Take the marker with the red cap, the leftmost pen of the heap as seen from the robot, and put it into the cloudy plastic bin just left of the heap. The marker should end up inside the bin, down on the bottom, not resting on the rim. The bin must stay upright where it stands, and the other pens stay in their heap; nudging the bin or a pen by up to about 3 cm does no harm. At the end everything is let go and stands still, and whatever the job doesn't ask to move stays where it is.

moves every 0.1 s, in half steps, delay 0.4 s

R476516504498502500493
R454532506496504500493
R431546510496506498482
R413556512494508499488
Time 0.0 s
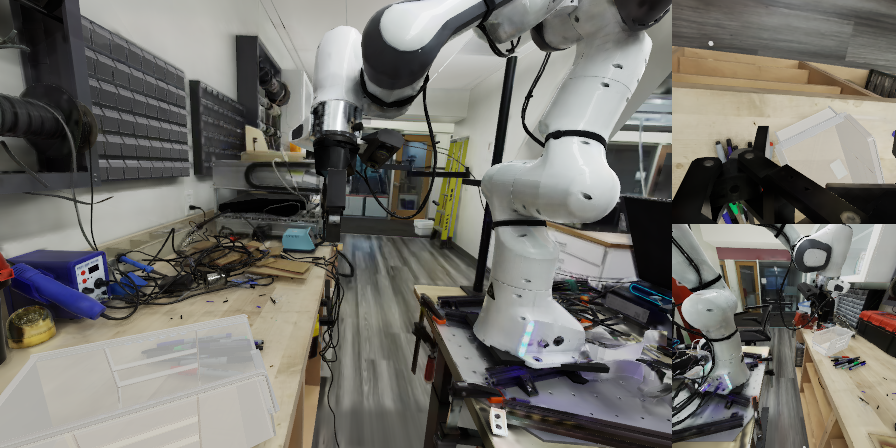C512 R500532359499597474508474404088e610424387

R401558513492506499490
R417546509494504499500
R415546512494504499488
R413544510494504501488
R405548510492506501488
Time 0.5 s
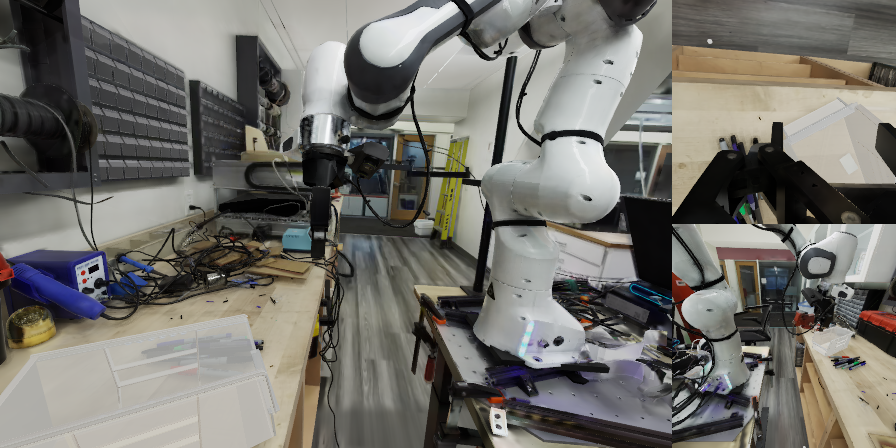C512 R493538360499596473504473404068e602423386

R420538509494504501500
R417542511494504501488
R413544514494504503488
R405548514494506503490
R421540515494504503500
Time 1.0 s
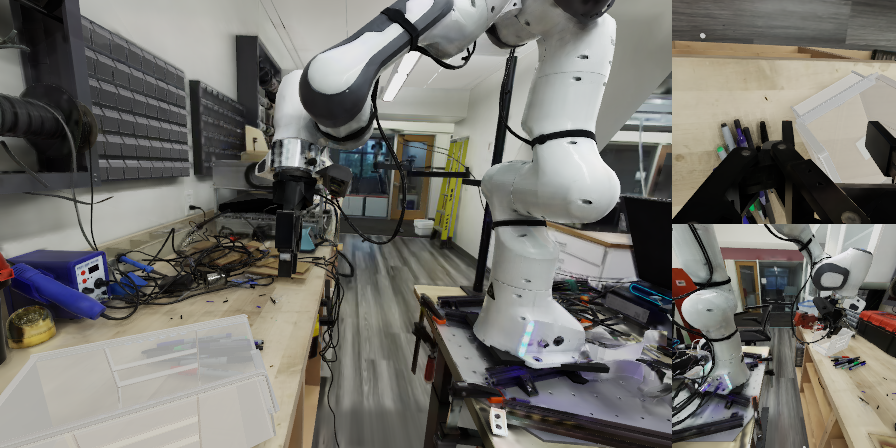C512 R481547362499595470500470405056e585425385

R419546513494504501488
R415550514494504503488
R405554514494506503490
R421544511494504503500
R424554507494504503492
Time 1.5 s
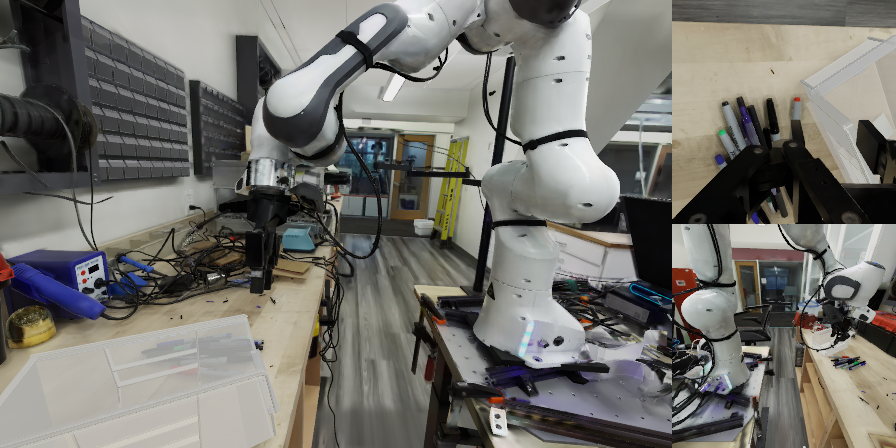C512 R469555363499594467496467406043e570429383

R426562501494504503492
R426568499494504503494
R436556498
R449554490
R461548487
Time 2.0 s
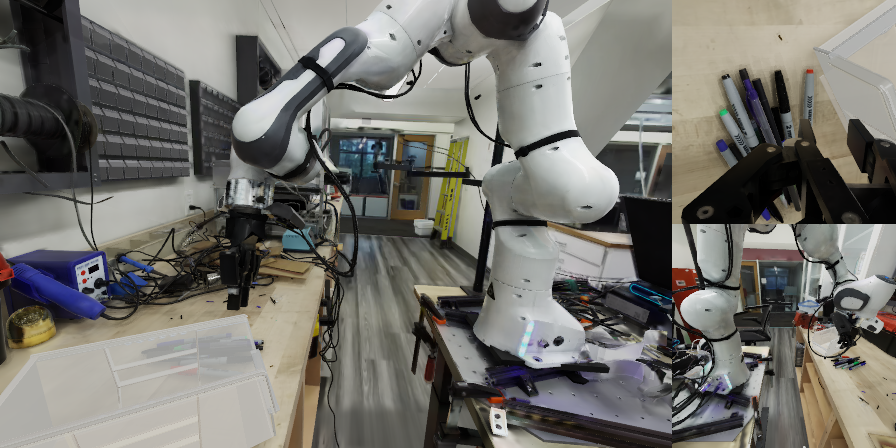C512 R458564364498594465492465407027e557436383

R471542485
R475534484
R477528488
R477522490
R479518492
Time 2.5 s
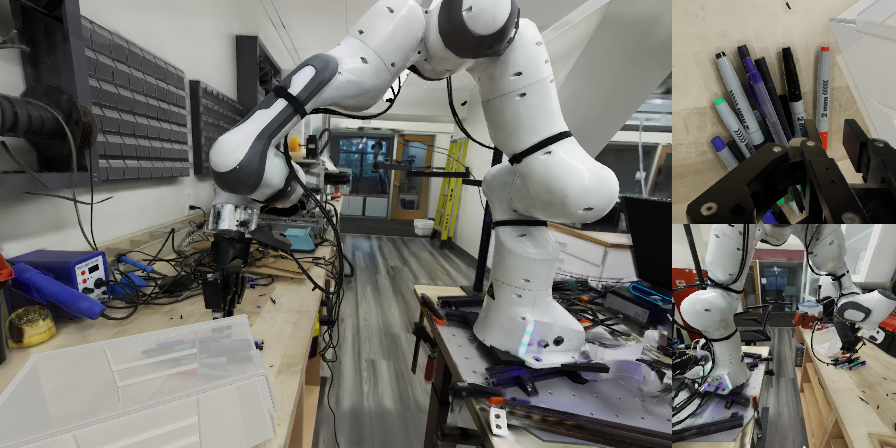C512 R452576363498593464490464407024e547443382

R479516494
R481516494
R481516494
R481512494
R482506496
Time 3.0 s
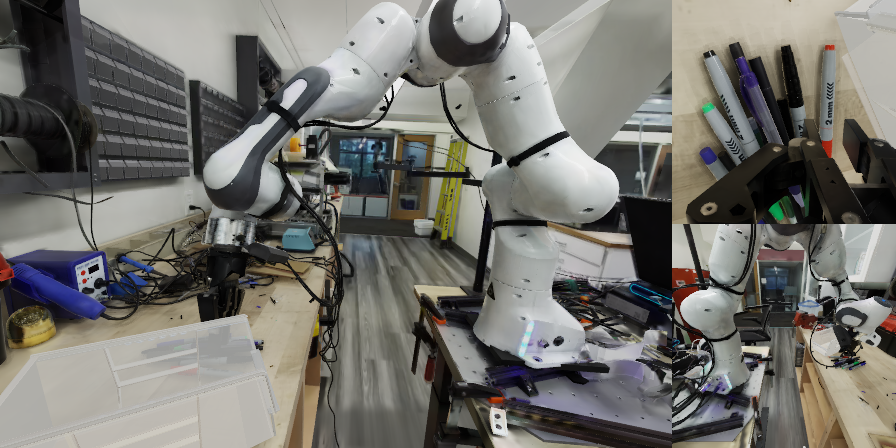C512 R451581361498593464490464407024e544446381

R482502498
R482498500
R482498500
R486498499
R492500501
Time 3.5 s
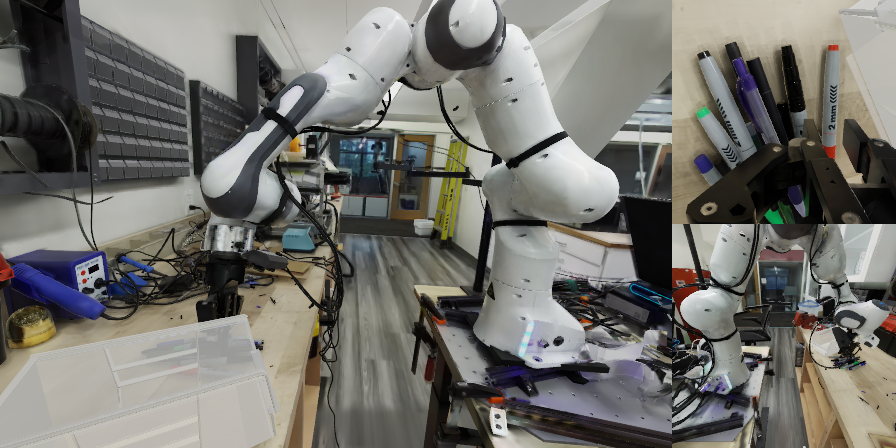C512 R451584360498593464490464407024e543447381

R496500500
hold
hold
hold
hold
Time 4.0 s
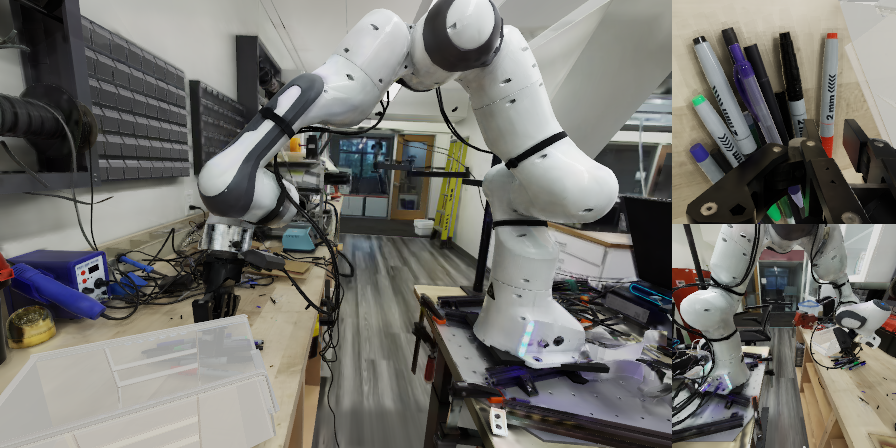C512 R449583360497593463491463408024e542448381

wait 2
R501504494
R501506488498498500500
R500514480496496500500
R500520474494496501500
R498518482
R497520486
R495520490
R495520492
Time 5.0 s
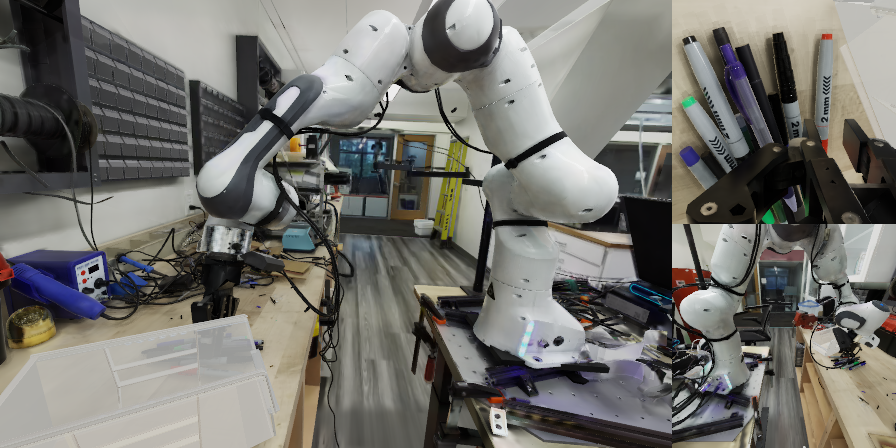C512 R449584358497592461492461408024e541448381

R495514494
R496512496
R498508496
R498506498
R498506498
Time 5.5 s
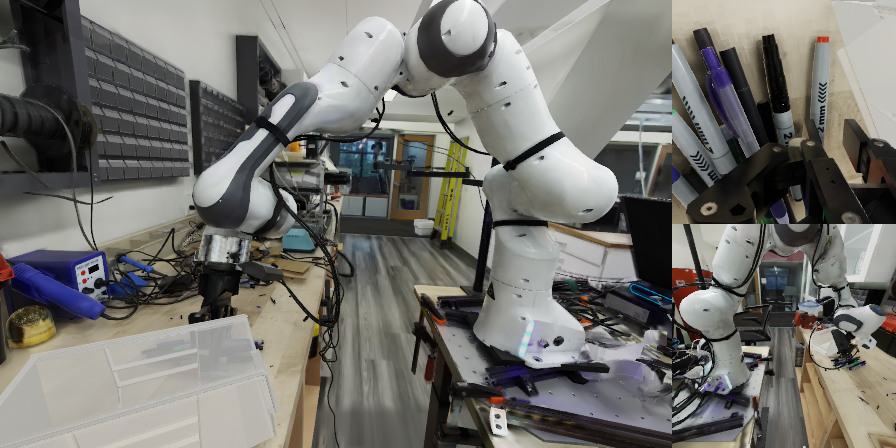C512 R449588355497592460493460409024e540451381

R498508498
R498510498
R498512498
R498514500
R498512502
R500510502
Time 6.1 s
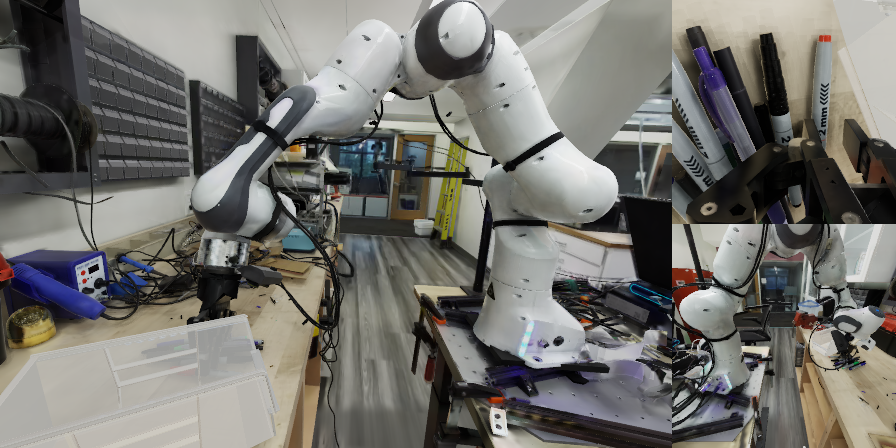C512 R448589354497592460493460409024e539452381

R500510502
R500510502
R500510502
R500510502
R500510502
R500510502
R500510502500500500475
R500510502500500500475
R500510502500500500478
R500506498500498500487
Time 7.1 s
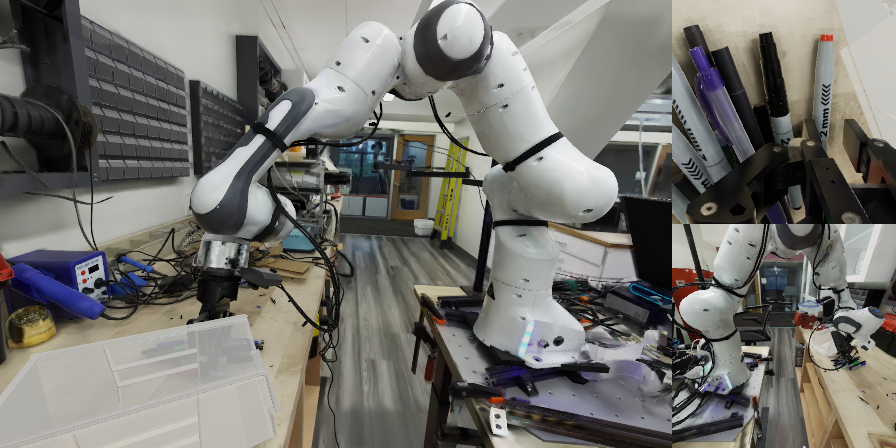C512 R448590354497591460493459409024e538452381

R500506498500498500490
R500506498500500498490
R502506498500500498490
R502506498
R502506498
